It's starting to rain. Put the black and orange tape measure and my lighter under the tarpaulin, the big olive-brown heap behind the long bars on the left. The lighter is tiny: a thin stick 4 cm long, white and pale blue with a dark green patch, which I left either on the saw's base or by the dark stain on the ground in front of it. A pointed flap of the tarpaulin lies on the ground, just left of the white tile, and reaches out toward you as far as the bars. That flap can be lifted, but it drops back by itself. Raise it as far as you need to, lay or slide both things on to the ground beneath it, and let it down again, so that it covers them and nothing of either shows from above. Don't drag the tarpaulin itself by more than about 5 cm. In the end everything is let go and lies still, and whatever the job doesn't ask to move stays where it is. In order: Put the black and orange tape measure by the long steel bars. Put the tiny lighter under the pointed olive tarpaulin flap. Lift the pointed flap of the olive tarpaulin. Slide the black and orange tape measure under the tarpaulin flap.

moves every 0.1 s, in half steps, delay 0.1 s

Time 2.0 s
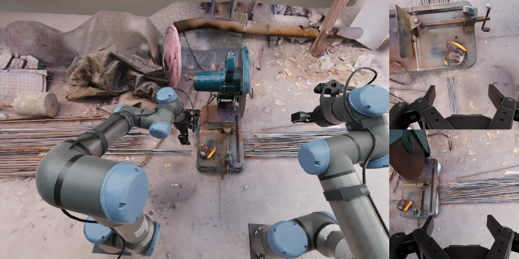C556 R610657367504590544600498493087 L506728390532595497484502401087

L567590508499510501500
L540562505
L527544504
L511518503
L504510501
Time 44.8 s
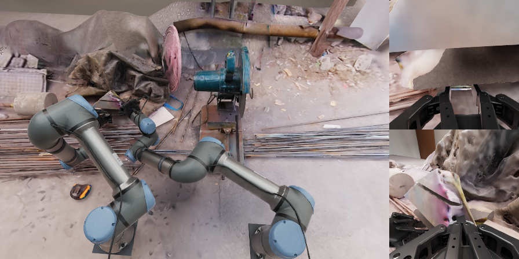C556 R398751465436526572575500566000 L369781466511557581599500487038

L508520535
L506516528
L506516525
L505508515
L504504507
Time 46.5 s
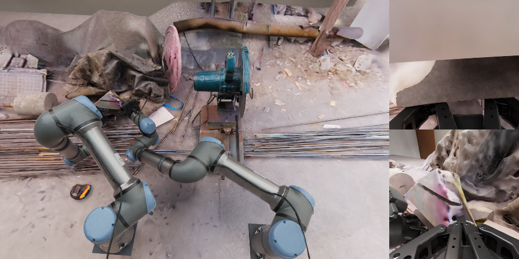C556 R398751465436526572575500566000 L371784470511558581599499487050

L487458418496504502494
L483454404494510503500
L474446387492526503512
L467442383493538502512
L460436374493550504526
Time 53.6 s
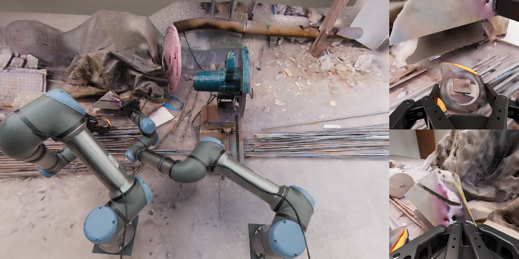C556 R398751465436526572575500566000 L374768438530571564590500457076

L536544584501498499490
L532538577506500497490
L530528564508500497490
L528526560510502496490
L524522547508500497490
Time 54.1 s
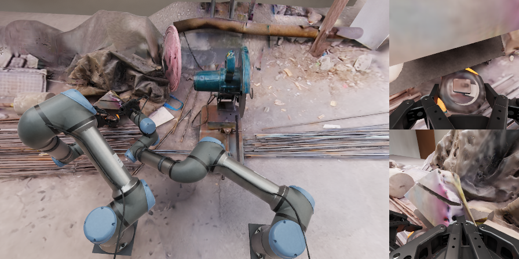C556 R398751465436526572575500566000 L381777456530568567591500459076

L518524539507502496490
L515520528
L515520525504500498490
L510512515
L504508507
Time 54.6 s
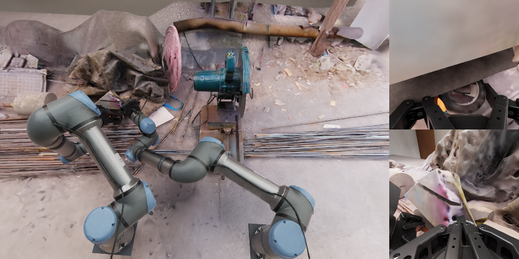C556 R398751465436526572575500566000 L385781463532564570591500459076

L500502500500502500514
L500502500500502500512
L500500500500500500512
L499500501500500500509
hold
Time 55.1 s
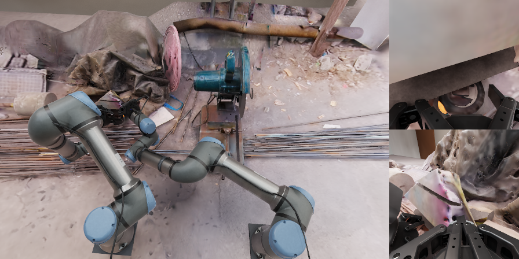C556 R398751465436526572575500566000 L385781463532564570591500459087

hold
hold
hold
L494496486
L488492472
L478482451
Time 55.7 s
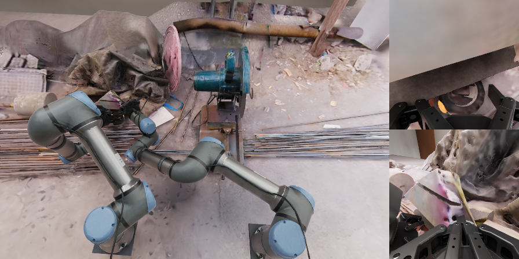C556 R398751465436526572575500566000 L385781462532564570591500459087

L472478440
L467470430
L464468427
L457450415499498501500
L447438402
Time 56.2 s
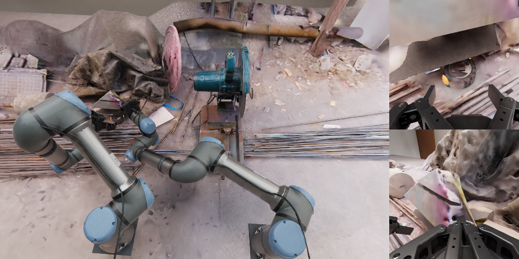C556 R398751465436526572575500566000 L378776448532564570591500459087

L448434407496496502500
L455444419
L472462446
L479474461
L493488485
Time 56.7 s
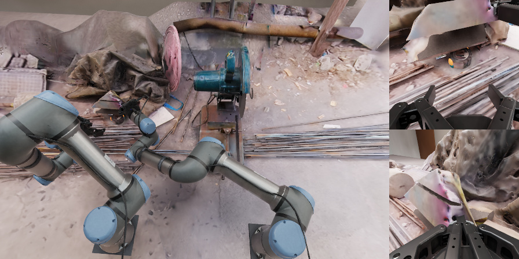C556 R398751465436526572575500566000 L369764431530565569592500460087

L496494493
hold
hold
R503514494496500496500
R505530489493502493500
R508554480484504488500
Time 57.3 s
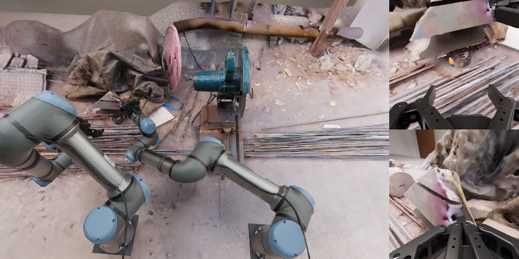C556 R398753465436528572575500566000 L368763429530565569592500460087

R509562476480506484500
R509572476475508479500
R509570479474508478500
R508566483477506481500
R510562487480504484500
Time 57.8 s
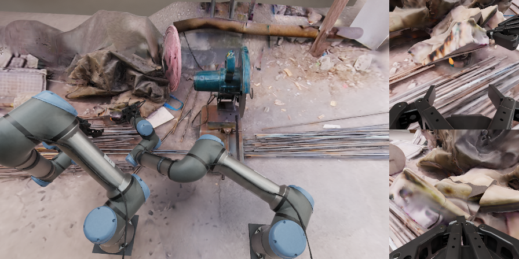C556 R401769460446549568578500562000 L368763429530565569592499460087

R512550484486502489500
R516544477488500492500
R530522460493500496500
R538492448
R546454437
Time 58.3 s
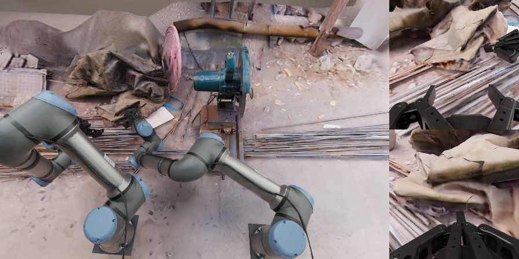C556 R406780455451559564579500561000 L368763429530565569592500460087

R551434435
R555408428497500497540
R560400422493500493540
R553404429490500493540
R547420439490500493540
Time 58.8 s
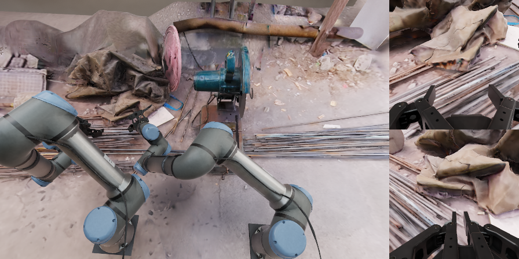C556 R419765439452563562579499561020 L368763429530565569592500460087

R529446461493500496540
R519460471496500496540
R505480489499500499538
R501488493499500499526
R497496497500500500514
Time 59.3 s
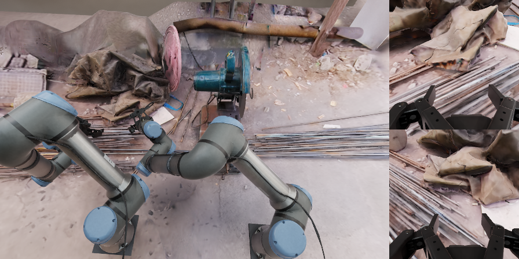C556 R425755432455567559579499561079 L368763429530565569592500460087

R497496497
R496494499
R497496500
R499496499
R499496499
hold
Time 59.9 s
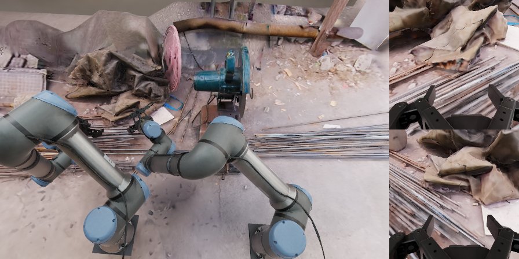C556 R425755432455567559579499561087 L368763429530565569592500460087

hold
hold
hold
hold
hold
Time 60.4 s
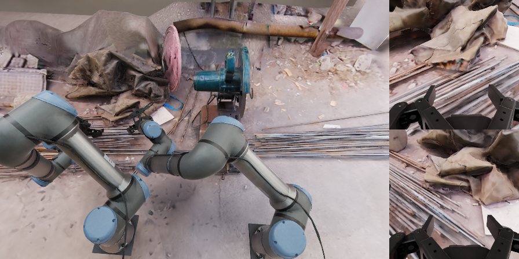C556 R425755432455567559579499561087 L368763429530565569592500460087

hold
hold
hold
hold
hold
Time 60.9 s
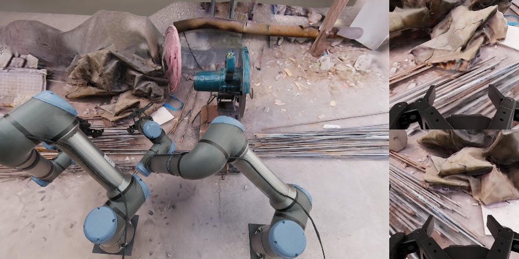C556 R425755432455567559579499561087 L368763429530565569592500460087

hold
hold
hold
hold
hold
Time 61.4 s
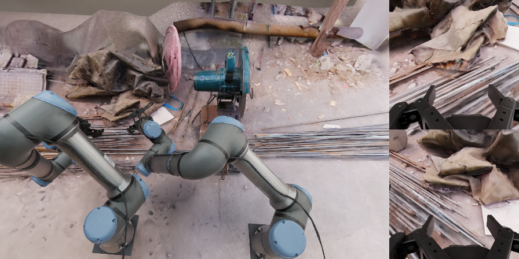C556 R425755432455567559579499561087 L368763429530565569592500460087

done
